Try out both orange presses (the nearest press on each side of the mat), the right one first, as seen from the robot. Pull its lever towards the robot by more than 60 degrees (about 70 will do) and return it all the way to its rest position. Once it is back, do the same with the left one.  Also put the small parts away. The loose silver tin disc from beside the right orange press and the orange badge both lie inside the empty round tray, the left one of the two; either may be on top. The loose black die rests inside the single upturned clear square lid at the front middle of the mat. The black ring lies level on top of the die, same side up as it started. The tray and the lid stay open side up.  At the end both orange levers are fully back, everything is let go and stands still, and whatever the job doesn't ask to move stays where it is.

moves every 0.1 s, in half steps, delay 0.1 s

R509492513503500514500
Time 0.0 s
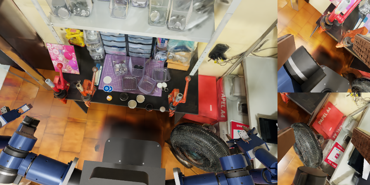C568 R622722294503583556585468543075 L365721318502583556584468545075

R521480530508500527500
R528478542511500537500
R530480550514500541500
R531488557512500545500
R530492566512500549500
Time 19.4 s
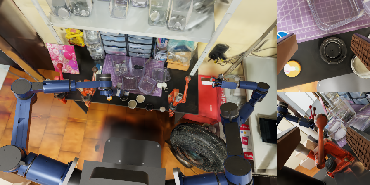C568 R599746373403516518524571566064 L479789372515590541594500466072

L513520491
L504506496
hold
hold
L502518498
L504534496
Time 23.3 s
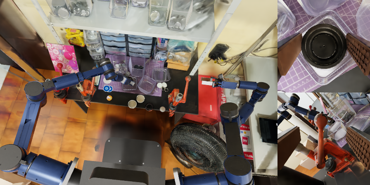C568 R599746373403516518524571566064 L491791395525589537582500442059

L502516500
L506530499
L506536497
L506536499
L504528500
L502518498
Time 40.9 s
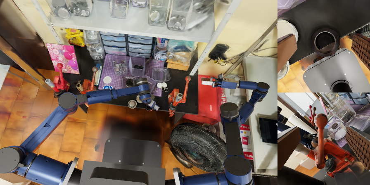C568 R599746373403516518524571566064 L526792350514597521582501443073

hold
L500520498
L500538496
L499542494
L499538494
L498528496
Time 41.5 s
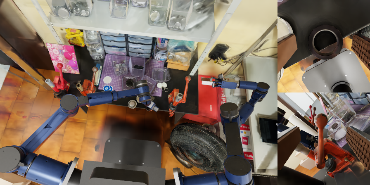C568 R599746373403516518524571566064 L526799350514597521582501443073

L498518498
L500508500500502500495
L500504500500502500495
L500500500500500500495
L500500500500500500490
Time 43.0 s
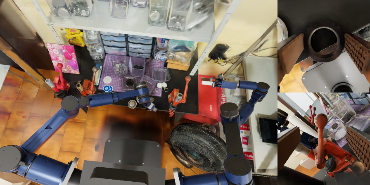C568 R599746373403516518524571566064 L526802350514597521582501443055

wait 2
L500484500
L500470500
L490452505500498500500
L477440512
L438458530500496498500
L403482543500492498500
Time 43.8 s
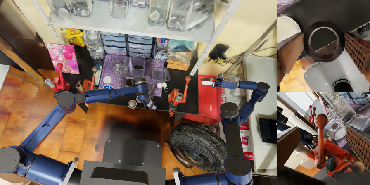C568 R599746373403516518524571566064 L522793351514597521582500443055

L386494548500492500500
L386496548500492500500
L390498556500490500500
L395498563500490500500
L425498585500490500500
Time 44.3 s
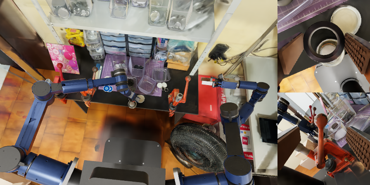C568 R599746373403516518524571566064 L494791364513597522586500450055

L453500607500488500500
L495500607500490500500
L525500602500492500500
L530500572500494500500
L524500546
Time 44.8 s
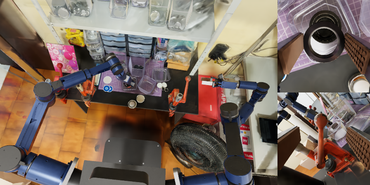C568 R599746373403516518524571566064 L488791390511597523590500457055

L514500521
L505500506
hold
hold
hold
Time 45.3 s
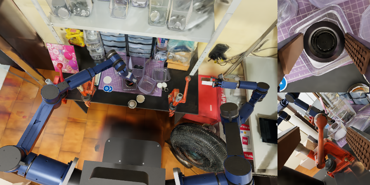C568 R599746373403516518524571566064 L491791394510597523591500458055

L500514498
L502526496
L502526496
L500520498
L500510498500498500514
L500502500500498500512
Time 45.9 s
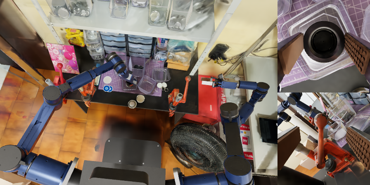C568 R599746373403516518524571566064 L491795393511597523591500458056

L500500500500500500509
hold
hold
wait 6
L500484500
L500470500
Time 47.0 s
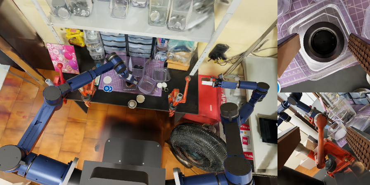C568 R599746373403516518524571566064 L491795393510597523591500458065

L500452498500500500507
L497438494500500500507
L483440463502500500508
L470450434502500500505
L468464439
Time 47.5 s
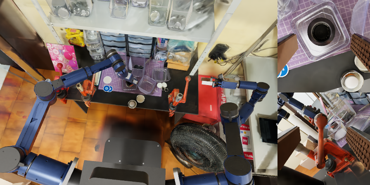C568 R599746373403516518524571566064 L490783387511597523591500458071

L474474452
L486488475
L496496496
hold
hold
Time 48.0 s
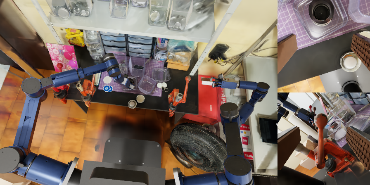C568 R599746373403516518524571566064 L486778378511597523590500457072

hold
hold
hold
hold
hold
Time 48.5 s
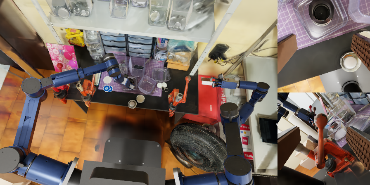C568 R599746373403516518524571566064 L486778378511597523590500457072

hold
hold
hold
hold
hold
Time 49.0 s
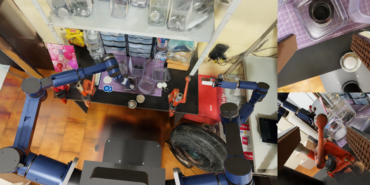C568 R599746373403516518524571566064 L486778378511597523590500457072

done
